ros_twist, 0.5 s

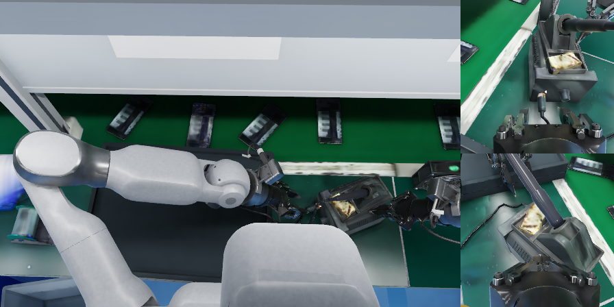R 308 -312 104, 20 54 -82, 94 -35 1, 0. L 331 -138 83, 10 -65 -75, -92 -34 17, 45. Camera -10 25 1110, 43 3 -90, 3 -100 -2

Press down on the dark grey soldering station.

right_twist: {linear: {x: -0.002, y: -0.003, z: -0.010}, angular: {x: 0.00, y: 0.00, z: 0.00}}
right_gripper: {position: 0.000}
left_twist: {linear: {x: 0.000, y: 0.000, z: 0.000}, angular: {x: 0.00, y: 0.00, z: 0.00}}
left_gripper: {position: 0.045}
